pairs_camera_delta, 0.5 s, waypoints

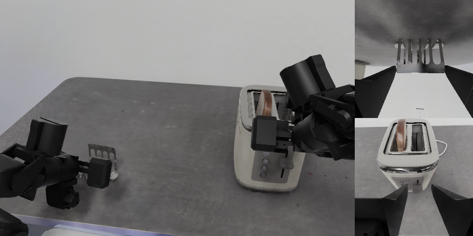R 233 50 633, 10 20 98, 99 9 -12, 40. L -217 109 773, 26 4 97, -96 -14 26, 85. Camera 547, 0 -86 -50

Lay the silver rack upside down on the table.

R: position x=+0 y=+0 z=+0 rotation rx=-0.1 ry=+0.0 rz=+0.0 grip=-1 | L: position x=+0 y=+8 z=+6 rotation rx=-0.1 ry=+0.0 rz=+0.0 grip=-4
